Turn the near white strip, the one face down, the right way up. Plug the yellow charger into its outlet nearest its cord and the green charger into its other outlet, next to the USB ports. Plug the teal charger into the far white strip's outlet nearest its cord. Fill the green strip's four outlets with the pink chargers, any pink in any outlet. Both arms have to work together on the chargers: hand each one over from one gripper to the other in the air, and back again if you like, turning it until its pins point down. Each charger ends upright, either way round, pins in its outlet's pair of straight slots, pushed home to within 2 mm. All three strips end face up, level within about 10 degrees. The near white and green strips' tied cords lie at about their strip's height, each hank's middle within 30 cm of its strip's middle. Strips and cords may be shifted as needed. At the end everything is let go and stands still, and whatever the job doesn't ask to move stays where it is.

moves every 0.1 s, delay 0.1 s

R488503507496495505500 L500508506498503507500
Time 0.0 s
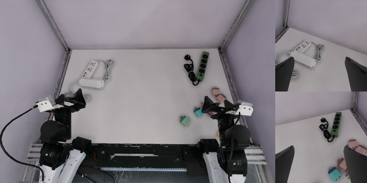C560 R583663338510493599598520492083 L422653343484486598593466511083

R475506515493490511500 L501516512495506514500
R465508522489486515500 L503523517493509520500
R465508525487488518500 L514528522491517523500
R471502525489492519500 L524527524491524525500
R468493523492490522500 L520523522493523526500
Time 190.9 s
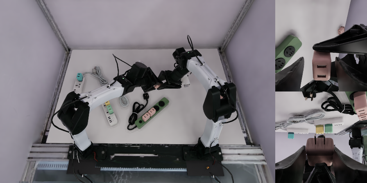C560 R523695373452587492516499401041 L522694376562561549564424512049

L500500500500500500460
L500500500500501500462
L498503499500501501475
L498503499500501501475
L499503498500501501475
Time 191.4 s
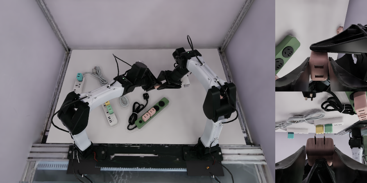C560 R523695373452587491517499401041 L523694376563560549563424512026

R500500500500501500526 L499502498
R500500500500501500526 L499502498
R500500500500501500525 L499502498
L499502498
L499502499
L499502499
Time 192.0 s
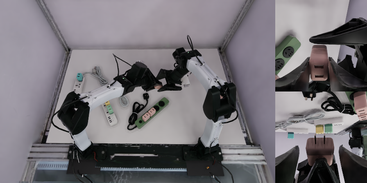C560 R523695373452587491517499401066 L523694376563560549564424511026

L499502499
R511491502 L499502499
R522483504 L499502499
R535479505502498497500 L500503495500503504490
R542477504504494494500 L501505491502507507490
R544481501505490492500 L502505489503510510490
R545494495503489490500 L504502489504511510490
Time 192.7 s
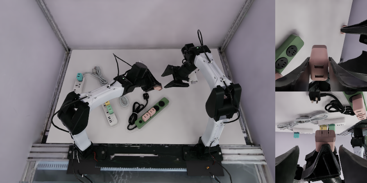C560 R534689376454589495513502401066 L522696375562563548567427510026

R547505493501488490500 L507499488505513510490
R548512492501488490500 L507498488505513510490
R535510494501489492500 L505498491504510508490
R535510495502489492500 L504499491504510508490
R536511495502489492500 L504500490504510509490
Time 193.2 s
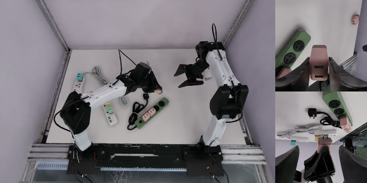C560 R551690376464593496520503402066 L523697371560568542576435497026

R543513495502489491500 L504500490505512510490
R536512496501491493500 L505499492504510508490
R537513494501491492500 L504499492504510508490
R537515493500490492500 L503500492504510509490
R542516493501489491500 L504501491505511510490
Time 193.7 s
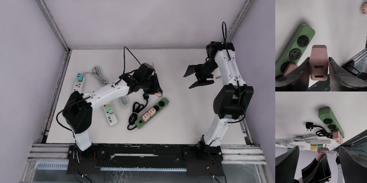C560 R565692376472596498526505404066 L524698367558573537581443485026

R535513495501490493500 L503499492504509508490
R538514497501490492500 L503500492504509509490
R538515498502489492500 L502501493504509509490
R543517499502489491500 L502501493505510510490
R535515499502490493500 L502501494504509508490
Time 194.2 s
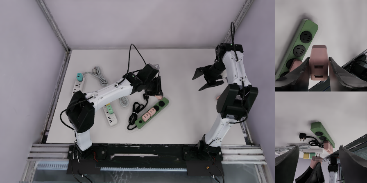C560 R579695375480598499533505406066 L525699364554577533584453473026

R538516499502490492500 L501502494504509509490
R539516499502489492500 L501502494504510509490
R544518500502489491500 L502502494505511511490
R536515501502491492500 L502501494504509509490
R539516500501491491500 L501502495504509509490
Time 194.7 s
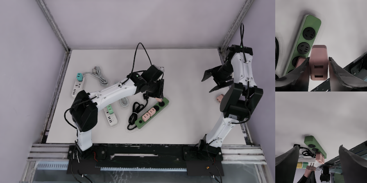C560 R594699374489599501539506408066 L525701361550581530584463461026

R540516500502490491500 L499504495504509509490
R545517501502489491500 L500505496505510511490
R537516501501490492500 L501503497504508509490
R540517501501490491500 L501504497504509509490
R540518502502489491500 L499505497504510509490
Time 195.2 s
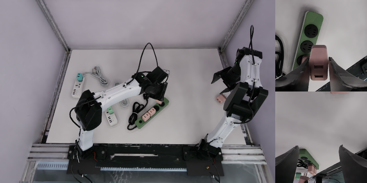C560 R608703373497600504544505410066 L526704359544585528583473450026

R544519502503489490500 L498506499505511511490
R537517502502491492500 L499504499504509509490
R530524502502491491500 L500505499504508509490
R520528504502490491500 L498505499504508508490
R515530504502490492500 L499504500504507507490
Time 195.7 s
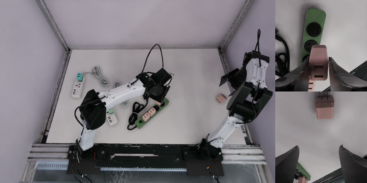C560 R620708372505600506550503413066 L526707358539588527579483440026

R515524506503491492500 L499503500503507507490
R515516509505493491500 L500502501503505506490
R514513508504494492500 L500500501502505505490
R512510507504495493500 L499500500502504504490
R510504506503495494500 L499502500502505506490
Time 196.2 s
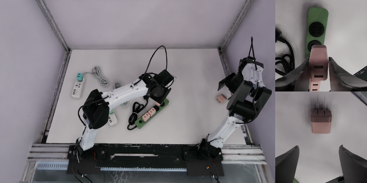C560 R623718372509599507555501417066 L525709359535590526575490434026

R508501505503496495500 L500504500503506507490
R506499504502497496500 L500506500504508509490
R505498503502497496500 L499508499504509509490
R505498502501497496500 L498504499503507507490
R505498502501497497500 L498500500502504505490
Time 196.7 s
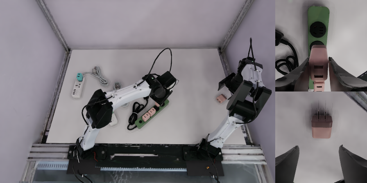C560 R624719373511599509557501418066 L526712358530592526569497428026

R504497502501498497500 L499497501502502503490
R503497502 L500496501
R501497502 L500497500
R501497501 L500497500
R500497500 L500497500
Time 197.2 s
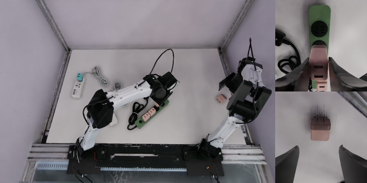C560 R625719373513599509558500419066 L525712358529592526567500426026

R500497500
R500498500
hold
hold
hold
